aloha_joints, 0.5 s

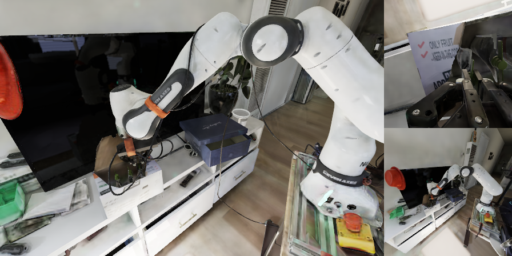R joints 14 50 5 -86 -8 135 59, 663 220 129, -1 0 -100, 58 81 -1, 11. Camera 198 597 682, 41 -74 -53, -86 -50 3
[0.246, 0.873, 0.089, -1.495, -0.148, 2.357, 1.038, 0.12]

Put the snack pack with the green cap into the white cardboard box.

[0.250, 0.914, 0.087, -1.438, -0.149, 2.347, 1.054, 0.00]
